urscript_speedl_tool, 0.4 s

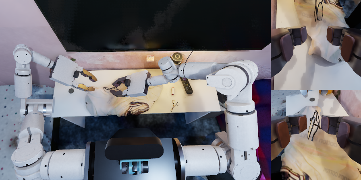R -145 1030 404, -78 62 11, 22 11 97, 36. L -284 1034 431, 64 76 -9, -14 0 -99, 60. Camera 1181, 0 93 36, 100 0 0

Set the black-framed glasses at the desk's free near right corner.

speedl(in_tool([-0.175, 0.051, -0.207, -0.19, 0.36, -0.04]), a=5) # right
rq_move(166) # right
speedl(in_tool([-0.196, -0.042, -0.178, 0.08, -0.49, -0.16]), a=5) # left
rq_move(123) # left
